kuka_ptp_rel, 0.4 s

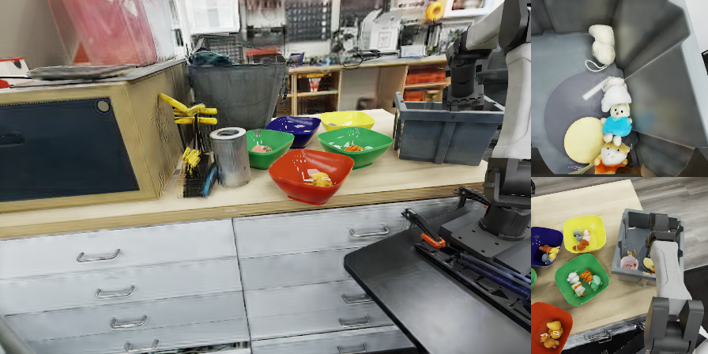R joints -40 113 92 -44 19 10, 303 -318 108, 10 -51 -86, -83 -52 21, 51. Camera -182 564 386, 82 -33 -48, -41 -91 -6

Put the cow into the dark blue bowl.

PTP_REL {A1 -1.22, A2 4.34, A3 -0.61, A4 1.32, A5 -0.71, A6 -1.37}
GRIP(53.0)
